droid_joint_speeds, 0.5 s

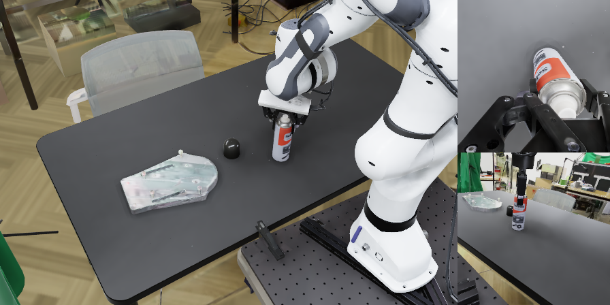R joints -3 0 8 -156 0 157 50, 405 34 123, 0 0 -100, 71 70 0, 53. Camera -455 654 1063, 63 -32 -70, -46 -89 0

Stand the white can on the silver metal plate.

[0.01, -0.23, 0.01, 0.02, 0.06, -0.25, 0.04, 0.86]
